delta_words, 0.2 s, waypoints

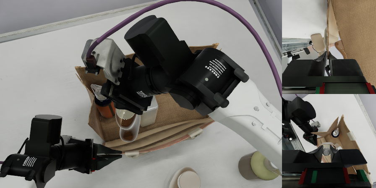R -52 540 184, -73 68 8, 18 8 98, 28. L -71 688 86, 70 69 19, 4 -30 95, 4. Camera 818, -1 94 34, 100 1 0

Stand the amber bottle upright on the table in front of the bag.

R right 6 up 47 near 4 tipaway 4 tipleft 5 close 28 L left 7 down 22 away 5 tipnear 2 ccw 3 tipleft 4 close 4
